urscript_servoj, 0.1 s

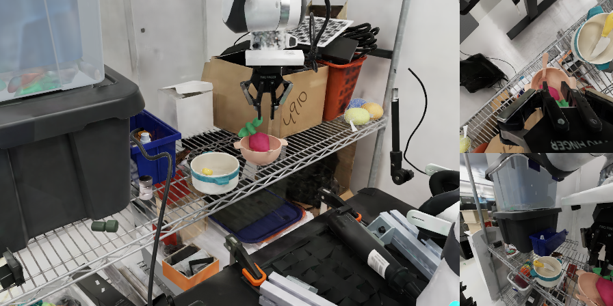R joints -2 37 -16 -98 14 128 10, 625 -169 155, -9 6 -99, 57 82 0, 30. Camera -100 467 555, 72 -51 -47, -58 -81 0
servoj([-0.0352, 0.6480, -0.2744, -1.7025, 0.2422, 2.2322, 0.1785])
rq_move(168)

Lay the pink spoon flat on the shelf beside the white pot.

servoj([-0.0498, 0.6708, -0.2657, -1.6750, 0.2503, 2.1898, 0.1707])
